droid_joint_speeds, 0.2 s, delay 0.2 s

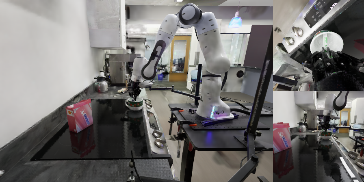R joints -15 18 -5 -138 -8 167 25, 500 -190 78, 13 -11 -99, 63 78 0, 18. Camera 490 814 433, -1 -96 -27, -100 1 0

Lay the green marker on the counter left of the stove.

[0.11, -0.45, 0.10, 0.04, 0.06, -0.62, 0.16, 1.00]
